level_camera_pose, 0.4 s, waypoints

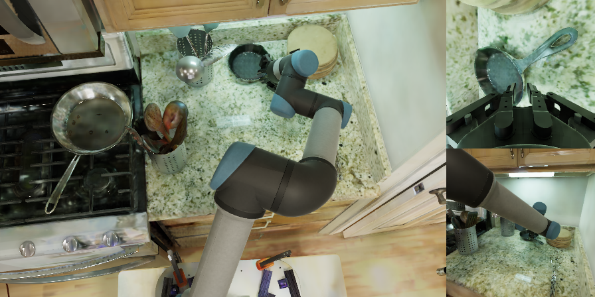R 139 1173 754, -33 86 39, 35 50 -79, 22. Camera 1227, 0 93 38, 100 0 0
R535793439467586539535550421022

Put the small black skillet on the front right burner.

R532800441467586539535549420022
